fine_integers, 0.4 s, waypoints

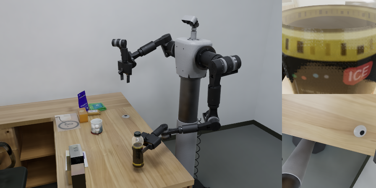R 503 -133 415, 0 -1 -100, 27 -96 1, 80. L 595 428 143, 85 52 -13, 52 -85 -4, 67. Camera 1035 1673 983, -32 -88 -34, -94 35 0
50302,-13275,41498,31048,4339,5,8000,59455,42848,14265,-20469,-5345,-17690,6667

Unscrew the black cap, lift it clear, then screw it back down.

50408,-13269,41551,31059,4362,70,8000,56955,45899,13865,-20116,-6438,-17499,2559
